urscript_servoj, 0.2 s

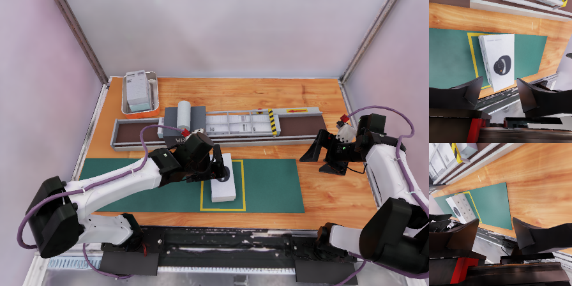R joints -16 75 53 -49 -32 4, 252 -281 121, 39 43 -81, -14 -84 -52, 85. L joints -49 74 48 -27 -5 -53, 204 51 113, 45 -39 -80, 0 -90 44, 85. Camera -111 20 855, 50 4 -86, 5 -100 -2
servoj([-0.2749, 1.3056, 0.9175, -0.8595, -0.5533, 0.0678]) # right
rq_move(3) # right
servoj([-0.8556, 1.2960, 0.8397, -0.4721, -0.0876, -0.9329]) # left
rq_move(2) # left

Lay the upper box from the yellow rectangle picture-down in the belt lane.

servoj([-0.3255, 1.2761, 0.9508, -0.8752, -0.6540, 0.1001]) # right
rq_move(0) # right
servoj([-0.8522, 1.2893, 0.8558, -0.4607, -0.1195, -0.9659]) # left
rq_move(0) # left
